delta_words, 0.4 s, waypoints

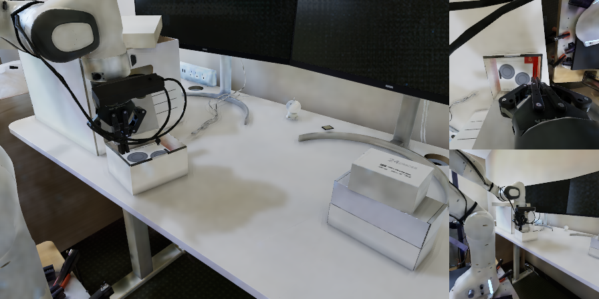R -232 382 718, 3 100 3, -80 4 -59, 5. Camera 472, 0 48 88, 100 0 0

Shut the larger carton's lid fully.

R left 2 up 60 near 4 tipaway 0
